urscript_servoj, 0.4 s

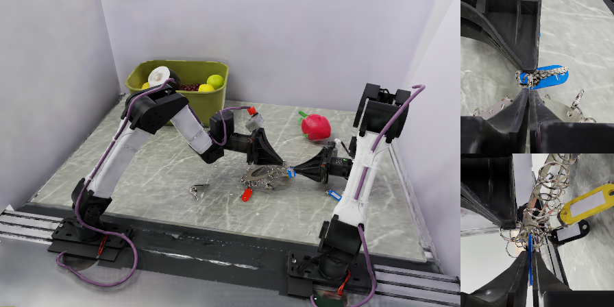R joints -17 122 60 -50 -82 -21, 293 -220 72, 22 97 -13, -4 -13 -99, 3. L joints -42 135 71 66 58 -4, 295 -159 94, -17 -98 3, -98 18 4, 2. Camera -452 -143 705, 77 14 -62, 17 -98 0
servoj([-0.2936, 2.1295, 1.0500, -0.8661, -1.4254, -0.3676]) # right
rq_move(245) # right
servoj([-0.7388, 2.3621, 1.2398, 1.1587, 1.0060, -0.0719]) # left
rq_move(249) # left

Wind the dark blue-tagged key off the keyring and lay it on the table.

servoj([-0.2874, 2.1454, 1.0448, -0.8526, -1.3788, -0.3651]) # right
rq_move(255) # right
servoj([-0.7380, 2.4098, 1.2522, 1.2843, 1.0122, -0.1481]) # left
rq_move(255) # left
